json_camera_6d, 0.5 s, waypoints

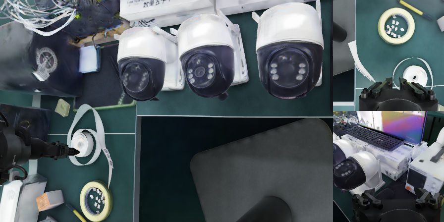R 354 -100 388, -17 -55 82, 67 -67 -31, 89. L -246 110 800, 41 18 89, -91 0 42, 16. Camera 693, -49 -6 -87
{"right": {"position": [0.354, -0.100, 0.388], "rotation": [-0.725, -0.493, -0.482, 0.668, -0.675, -0.315], "gripper": 0.089}, "left": {"position": [-0.246, 0.110, 0.800], "rotation": [-0.071, 0.984, -0.162, -0.908, 0.003, 0.419], "gripper": 0.016}}

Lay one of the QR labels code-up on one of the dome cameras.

{"right": {"position": [0.354, -0.100, 0.388], "rotation": [-0.725, -0.493, -0.482, 0.668, -0.675, -0.315], "gripper": 0.089}, "left": {"position": [-0.174, 0.120, 0.762], "rotation": [0.157, 0.879, -0.450, -0.943, 0.269, 0.197], "gripper": 0.015}}
